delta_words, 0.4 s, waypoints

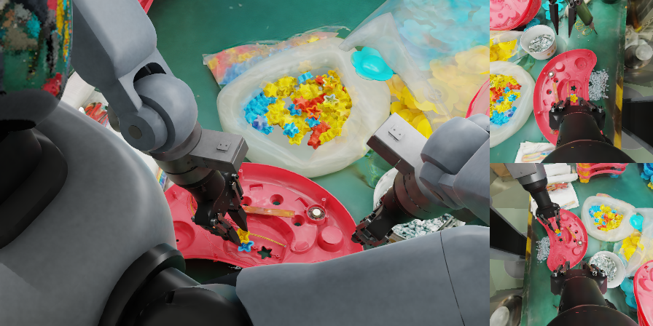R 164 999 554, -25 94 23, 64 -2 76, 33. L -7 1082 593, 34 94 -7, -37 7 -93, 24. Camera 1126, 0 83 56, 100 0 0

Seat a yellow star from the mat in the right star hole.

R right 0 open 1 L right 20 down 1 near 11 ccw 1 close 4
